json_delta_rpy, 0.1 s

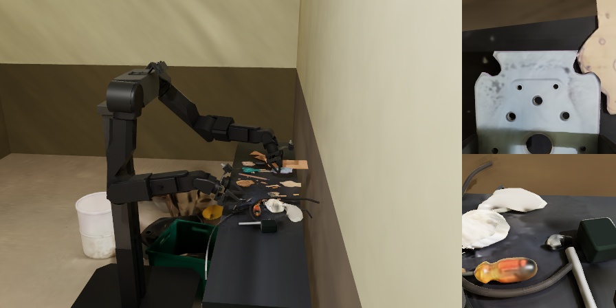R 441 -241 90, 93 -2 -38, -1 -100 3, 99. L 602 175 48, 36 -7 -93, -14 -99 2, 76. Camera 539 -1710 803, -8 94 -34, 100 9 0

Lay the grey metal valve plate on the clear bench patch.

{"left": {"position": {"x": 2.4, "y": 4.2, "z": -2.5}, "rotation": {"roll": 0.1, "pitch": 0.1, "yaw": 0.7}, "grip": 0.59}}
